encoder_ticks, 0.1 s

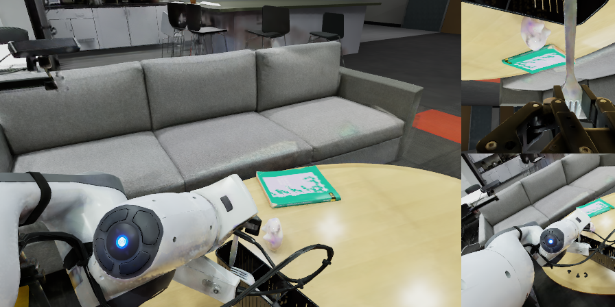R joints -74 81 46 -124 -58 193 -43, 607 7 206, 64 55 -54, -64 77 3, 25. Camera 391 -423 601, 37 80 -48, 91 -42 0
1207,2968,2571,641,1385,4244,1558,25

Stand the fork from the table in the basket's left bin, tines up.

1191,3049,2565,683,1347,4229,1509,0
